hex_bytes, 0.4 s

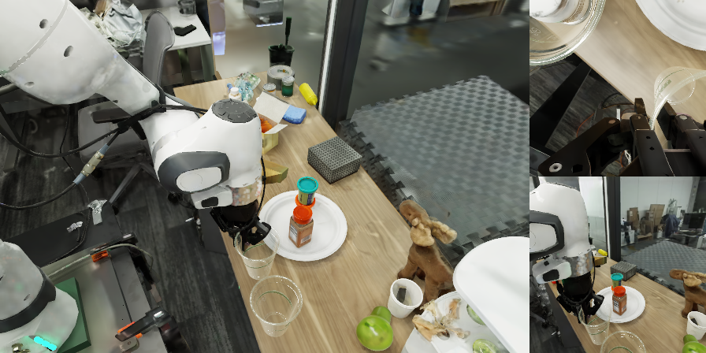R -51 665 466, -1 100 -1, 89 1 -46, 13. Camera 742, 0 70 71, 100 0 0

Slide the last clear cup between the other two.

8047B18017FD7FF811D81
